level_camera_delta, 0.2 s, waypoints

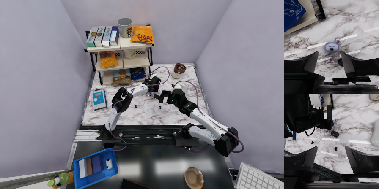R 188 797 428, -33 54 77, 93 30 19, 104. L 86 905 585, 13 72 68, 98 1 -20, 82. Camera 964, 0 87 49, 100 0 0

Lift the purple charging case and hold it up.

L503504504500500500499
